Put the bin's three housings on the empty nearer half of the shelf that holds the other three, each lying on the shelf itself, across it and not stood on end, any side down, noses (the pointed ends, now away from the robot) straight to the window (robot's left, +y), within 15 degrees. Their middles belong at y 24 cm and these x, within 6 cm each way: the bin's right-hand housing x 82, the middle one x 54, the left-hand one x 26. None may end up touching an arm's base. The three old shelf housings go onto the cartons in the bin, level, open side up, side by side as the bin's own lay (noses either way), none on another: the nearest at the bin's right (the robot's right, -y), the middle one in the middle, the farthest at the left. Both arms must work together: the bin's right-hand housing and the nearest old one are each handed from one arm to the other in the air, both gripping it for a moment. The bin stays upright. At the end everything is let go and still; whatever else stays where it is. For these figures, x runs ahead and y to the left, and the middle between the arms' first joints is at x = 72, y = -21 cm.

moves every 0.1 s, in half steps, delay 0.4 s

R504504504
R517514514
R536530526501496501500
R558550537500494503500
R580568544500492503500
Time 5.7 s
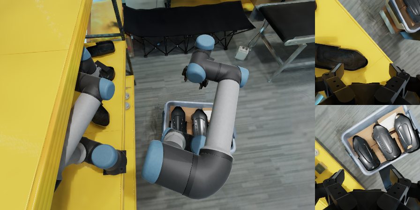C562 R541688380501600501580500440085 L416687368501600501579500439085

R601586548500490503500
R621602545500488503500
R636616538501488504500
R649626522503488503500
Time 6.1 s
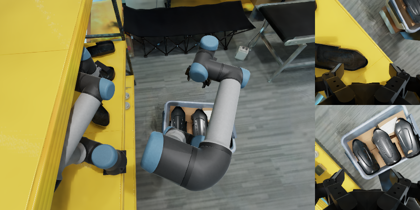C562 R548693385500600503582501442085 L416687368501600501579500439085

R656636504503486503500
R660644482504484501500
R659652460504484501500
R653654437507484501500
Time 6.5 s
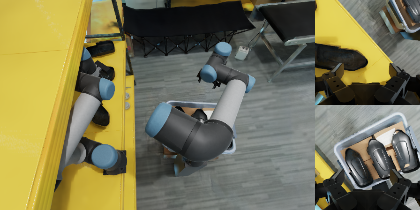C562 R570711393499600504586503448085 L416687368501600501579500439085

R640652419504484501500
R625646404506484500500
R606642388504484499500
R586632380506484497500
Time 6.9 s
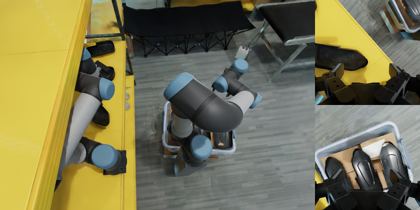C562 R600736391498600507590505457085 L416687368501600501579500439085

R566622378506484497500
R548610379507486496500
R531598382506486494500
R516584392504488496500
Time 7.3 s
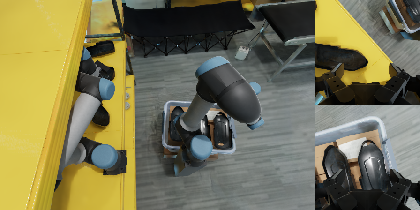C562 R623761374499599511594505467085 L416687368501600501579500439085

R504570404504488496500
R498558417503490497500
R491548429501492496500
R489536445500494497500
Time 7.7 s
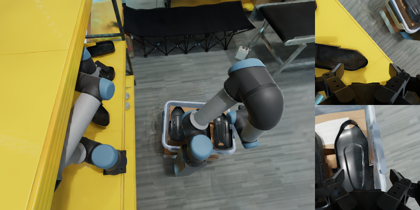C562 R632780353502599515597502476085 L416687368501600501579500439085

R488526461501496499500
R490516476
R490510490
R491504497
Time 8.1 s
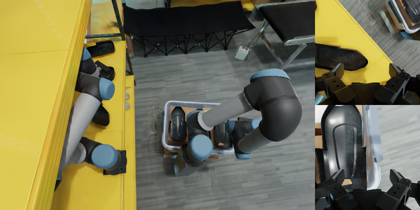C562 R633789338504599516598499482085 L416687368501600501579500439085

R492502500
R492502500
R493502499
R494502500
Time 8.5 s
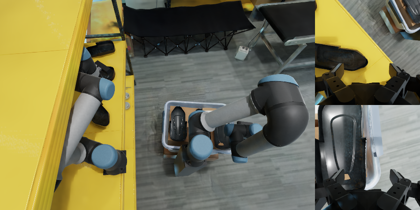C562 R633792334505598517599498483085 L416687368501600501579500439085

R494500500
R496500501
hold
hold
R500512503500498500460
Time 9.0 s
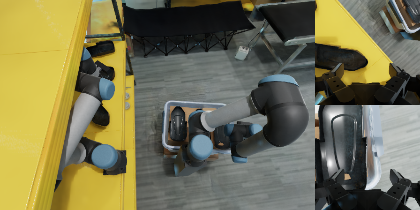C562 R632792334505598517599498483085 L416687368501600501579500439085

R500522506500498500460
R499530507499500499460
R499530507499500499465
R500530506499500499480
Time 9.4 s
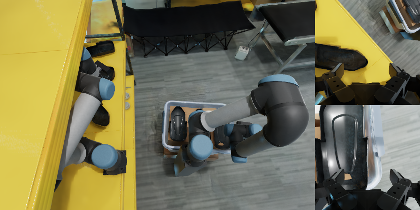C562 R632792334504598517599499483084 L416687368501600501579500439085

R501532504500500500491
R503532503
R503532503
R503530503
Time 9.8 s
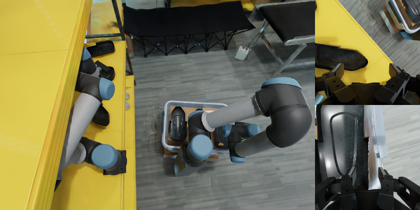C562 R631797335505599517599498484038 L416687368501600501579500439085

R503530503
R501532501
R501532501
R503522500499500499485
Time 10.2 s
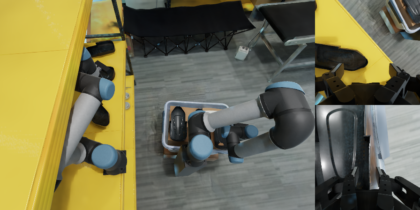C562 R631803335504599517599498483034 L416687368501600501579500439085

R504510501499500499485
R504500501499500499479
R504500501499500499493
R503498500499500499482
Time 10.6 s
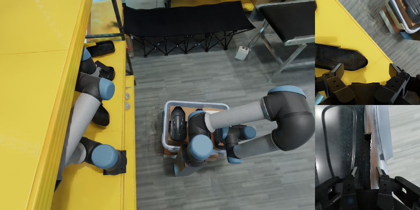C562 R631808336504599517599498483033 L416687368501600501579500439085

R503498500499498499488
R501490501500498500489
R500480503
R500462511
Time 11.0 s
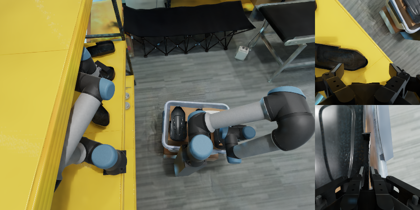C562 R631809336505599516599498483011 L416687368501600501579500439085

R496448518500496500500
R491426541501482501497
R485412555501470501497
R481402574503462503497
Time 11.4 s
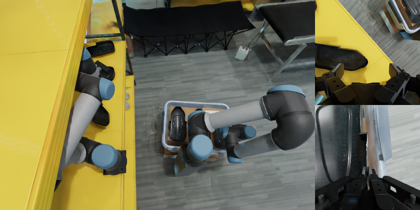C562 R631807336505599516599498484003 L416687368501600501579500439085

R481404579503462503497
R489438554501474501497
R496472524500488500497
hold
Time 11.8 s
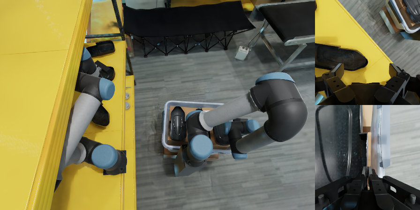C562 R630794343502599517600499496003 L416687368501600501579500439085

hold
hold
hold
R500496506
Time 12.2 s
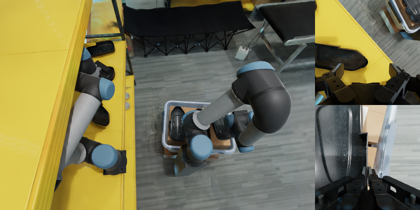C562 R628784352498598518600500510003 L416687368501600501579500439085

R495490523
R484482548500496500497
R470472574499492499497
R456464594497490500497
R441454612497490500497
R421444627497488500497
R398436636499486499497
R374428637499486499497
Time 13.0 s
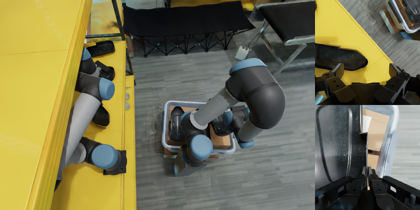C562 R624781361497598517599500513003 L416687368501600501579500439085

R353422633500486500497
R333416622500484500497
R317414607500484500497
R306412587501484499497
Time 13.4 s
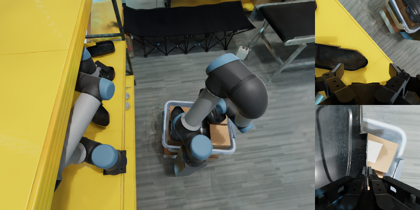C562 R609771383496599515598501520003 L416687368501600501579500439085

R300412568501486499497
R303412545501486499497
R311416525500488500497
R326424506501488501497
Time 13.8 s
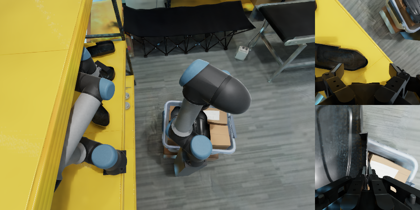C562 R578756405495599515595501530003 L416687368501600501579500439085

R349434495501490501497
R375446487503492500497
R408458486503494500497
R443474489
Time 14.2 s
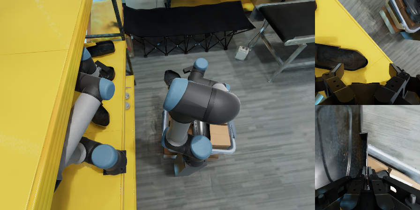C562 R543741412494599515593500538003 L416687368501600501579500439085

R476486496
R494494500
hold
hold
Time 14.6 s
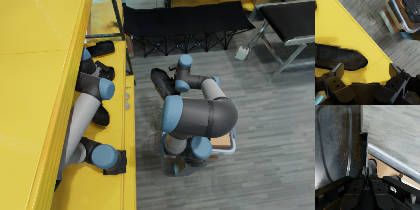C562 R522732410493598516591500542003 L416687368501600501579500439085

hold
L499498507499494499500
L499494527496480496500
L495488557491460494500
L488488589486440492500
L475494618483424489500
L459506636479414488500
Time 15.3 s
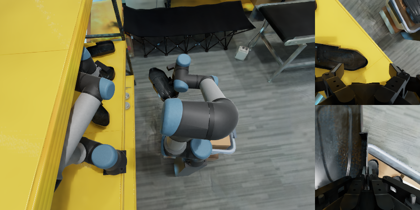C562 R520731410492598516590500543003 L416687368501600500580499440085

L442518645479410488500
L427532647477410489500
L417544637479414490500
L417550617479426490500
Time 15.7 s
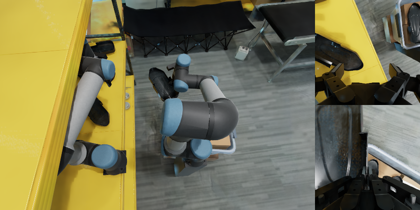C562 R520731410492598516590500543003 L413686384508599493596490474085

L428546589483442492500
L450532557490462493500
L475516526497482497500
L492504509
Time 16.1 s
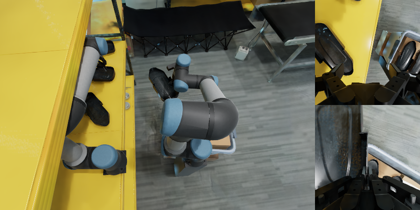C562 R520731410492598516590500543003 L400692409520597487594484530085

L500498503
hold
hold
hold
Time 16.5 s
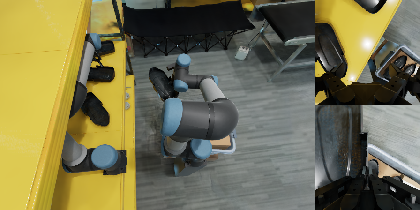C562 R520731410492598516590500543003 L392698418527595486585484551085

L521502507499500499500
L579514516494502497500
L663530522487504496500
L739546515479504496500
L788556494475506497500
L698540486482504499500
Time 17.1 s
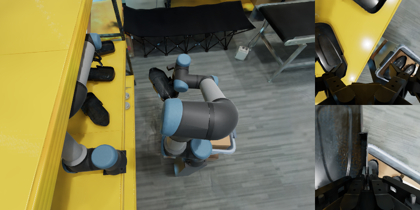C562 R520731410492598516590500543003 L394698419527595486585483551085

L702542465480504500500
L711544444477504503500
L689540447480504503500
L659534437483504506500
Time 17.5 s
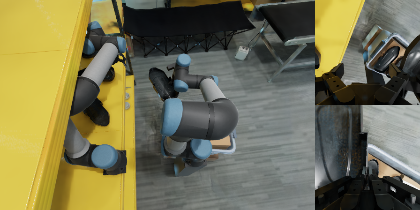C562 R520731410492598516590500543003 L434705421529592474586488550085

L631530438484504504500
L634530432483504506500
L559516465492502503500
L514508489
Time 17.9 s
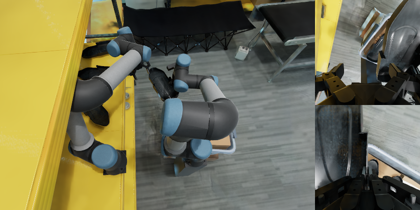C562 R520731410492598516590500543003 L467711413527589463587494549085

L500506497
L500504497
L500504497
hold
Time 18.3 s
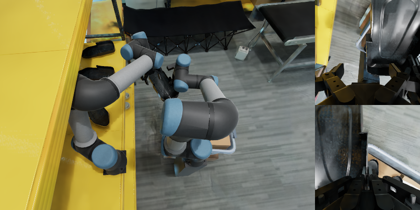C562 R520731410492598516590500543003 L485714404524587456588500548085

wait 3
L504506493494500497460
L508514486487500493460
L510520481484500490460
L508520483483500489465
L505520486483500492480
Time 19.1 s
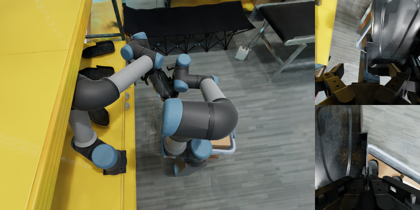C562 R520731410492598516590500543003 L485715404524586456588500548084

L506520489483500492491
L503514494489500494500
L501512499490500493500
L501512499490500493500
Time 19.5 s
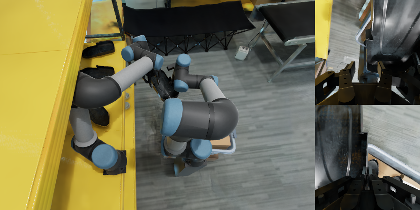C562 R520731410492598516590500543003 L487718401528580448588500548039

L501514499490500493500
L501512499494500494500
L501512501
L500512503
